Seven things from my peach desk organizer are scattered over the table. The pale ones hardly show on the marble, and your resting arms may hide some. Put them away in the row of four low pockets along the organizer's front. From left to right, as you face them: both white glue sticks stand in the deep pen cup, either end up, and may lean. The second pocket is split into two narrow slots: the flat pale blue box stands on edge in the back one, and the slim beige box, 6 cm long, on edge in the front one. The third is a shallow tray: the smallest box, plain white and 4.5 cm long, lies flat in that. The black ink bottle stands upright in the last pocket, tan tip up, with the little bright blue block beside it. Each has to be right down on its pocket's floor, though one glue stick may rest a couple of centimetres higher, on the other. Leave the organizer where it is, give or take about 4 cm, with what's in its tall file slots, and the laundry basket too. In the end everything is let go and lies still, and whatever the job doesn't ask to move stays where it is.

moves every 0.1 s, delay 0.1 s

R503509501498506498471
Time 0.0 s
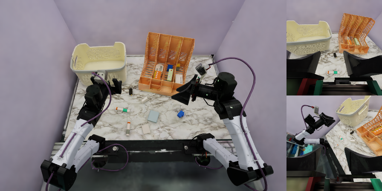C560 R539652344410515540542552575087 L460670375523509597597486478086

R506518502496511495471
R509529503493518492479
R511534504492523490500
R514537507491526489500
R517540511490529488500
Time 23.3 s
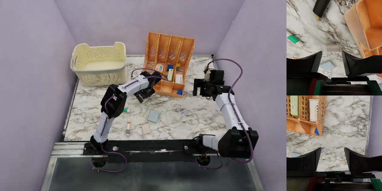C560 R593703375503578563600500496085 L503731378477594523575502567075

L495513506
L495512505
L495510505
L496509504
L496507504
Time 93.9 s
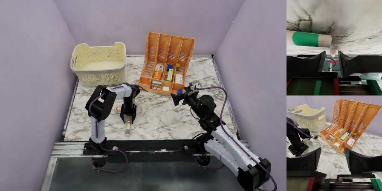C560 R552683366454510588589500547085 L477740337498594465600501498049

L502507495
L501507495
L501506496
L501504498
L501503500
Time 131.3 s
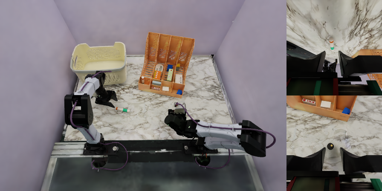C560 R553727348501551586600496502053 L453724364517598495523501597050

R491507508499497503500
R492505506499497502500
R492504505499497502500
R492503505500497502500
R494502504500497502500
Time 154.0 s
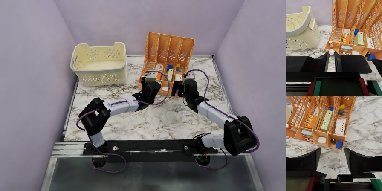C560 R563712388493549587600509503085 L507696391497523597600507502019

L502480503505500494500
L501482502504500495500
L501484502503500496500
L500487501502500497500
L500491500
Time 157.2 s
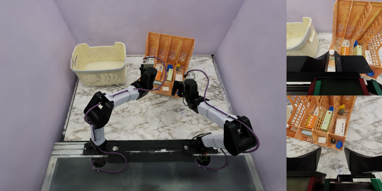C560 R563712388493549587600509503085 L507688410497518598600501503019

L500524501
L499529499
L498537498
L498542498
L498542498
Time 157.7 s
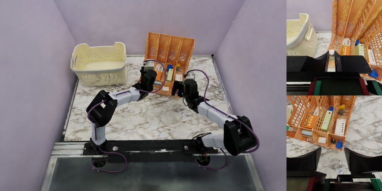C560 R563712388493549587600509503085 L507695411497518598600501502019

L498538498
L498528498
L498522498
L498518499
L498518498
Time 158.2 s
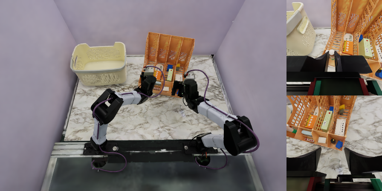C560 R563712388493549587600509503085 L507706411497518598600501502019

L497520498
L497520497
L497517497
L496516497
L496517496
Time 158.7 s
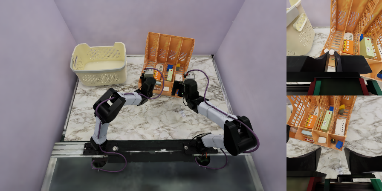C560 R563712388493549587600509503085 L507710411498517598600500502019

L496516496
L496515496
L496513496
L496510496
L496510496
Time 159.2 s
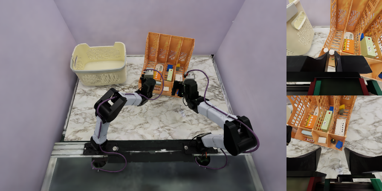C560 R563712388493549587600509503085 L507712411498517599600500502019

L496509497498499502514
L498506498499499501510
L499503499499499500508
L499503499
L499502499
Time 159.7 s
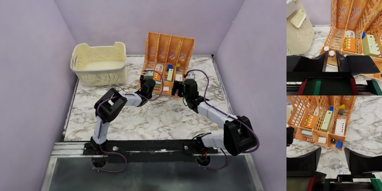C560 R563712388493549587600509503085 L507714411498518598600501502029

L498503499
L498502499
L498502499
L499502499
L499502499
L499502499
L499502499
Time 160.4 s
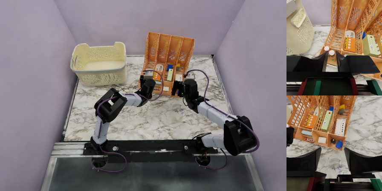C560 R563712388493549587600509503085 L507714411497518598600501503029

hold
hold
hold
hold
hold
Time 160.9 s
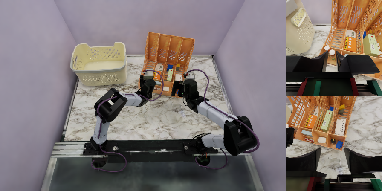C560 R563712388493549587600509503085 L506714410497519598600501503029

R492493489505496499500 L500491500
R484486479509493499500 L501482500
R478480469514490498500 L501473499
R477478463516488497500 L502462499
R483482468515491496500 L503453500504501497500
R485485470514492495500 L503448492505504496500
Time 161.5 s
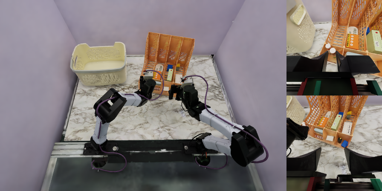C560 R554704379481538591598510516085 L505715409495523597600506503029

R485487470514492494500 L501449484505507495500
R487490472513493494500 L501456480504509496500
R492492477511495494500 L498467470503514497500
R496494483509497494500 L499477462502519499500
R499499488507498494500 L500483462502520499500
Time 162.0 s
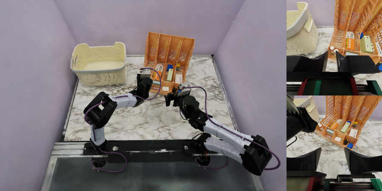C560 R546697369469522593595505530085 L501704403501521598600502499029

R502504492504500495500 L503478461503522498540
R505508496502501495500 L505472461505524496540
R506509498501501496500 L506473464505523495540
R505510497500501496500 L505473462506524495519
R505510497500501496500 L506474461506524495515
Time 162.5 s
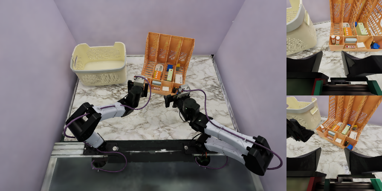C560 R545694367468518593595502532085 L496704388520524595598503479076

R505510497500501496500 L504479463505523496506
R504509497500500497500 L503477461505523497500
R502505498 L502479459504524498500
L501486460503523499500
L500490463502521500500
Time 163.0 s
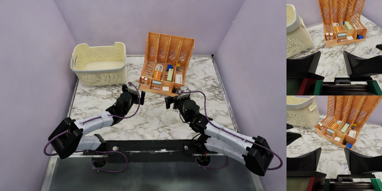C560 R546697366470519593595499531085 L494698373542520588590499457085

L500493468501519501500
L500496472501517502500
L500496475501515502500
L501496479501513501500
L502497484501511501500
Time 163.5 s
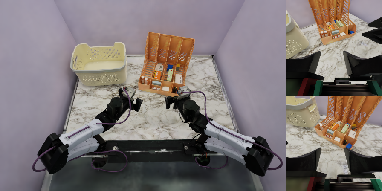C560 R546697366469519593595499531085 L492696363556519580582499443085

L502497486501510501500
L502496487502509501500
L501495487502509501500
L501494487503508500500
L501494488503508500500
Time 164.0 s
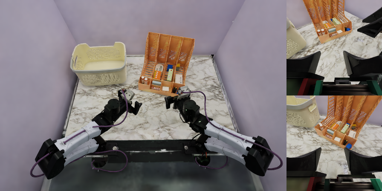C560 R546697366469519593595499531085 L491697358562521576578499437085

L502495491502507500500
L503495494502506500500
L503495496502505500500
L503494497503504500500
L503493497503504499500
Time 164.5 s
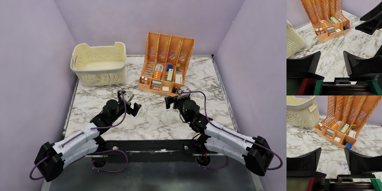C560 R546697366469519593595499531085 L491697356564521574576498435085

L503492498504504499500
L502492498503503499500
L502494499503502499500
L502495500
L501497500
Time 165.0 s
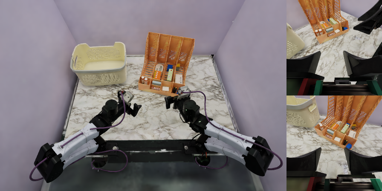C560 R546697366469519593595499531085 L491696356566520572574500432085

L501497501
L501497501
L501497501
L501498501
hold
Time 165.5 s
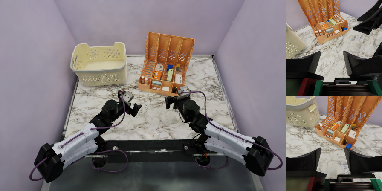C560 R546697366469519593595499531085 L492695356567519572573500432085

hold
hold
hold
hold
hold
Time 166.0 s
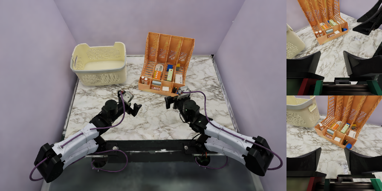C560 R546697366469519593595499531085 L492695356567518572573500432085

hold
hold
hold
hold
hold
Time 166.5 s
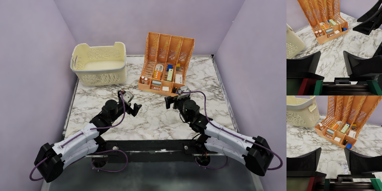C560 R546697366469519593595499531085 L492695356567518572573500432085

hold
hold
hold
hold
hold
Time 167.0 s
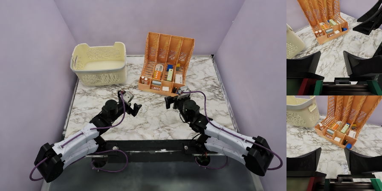C560 R546697366469519593595499531085 L492695356567518572573500432085

done
